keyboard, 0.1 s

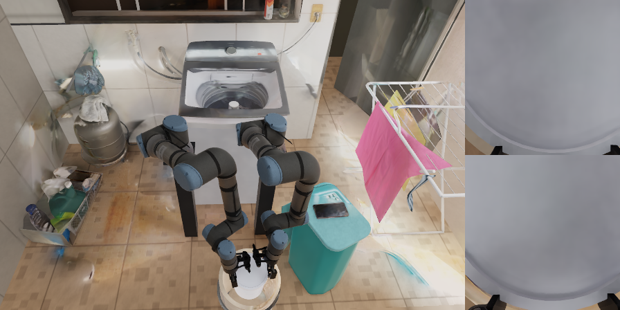R 193 1596 696, -11 99 -2, -21 -1 98, 88. L 22 1597 657, 10 99 2, 21 0 -98, 87. Camera 2107, 1 73 68, 100 -1 0

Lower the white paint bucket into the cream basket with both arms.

R> f6 s1 L> f6 s1
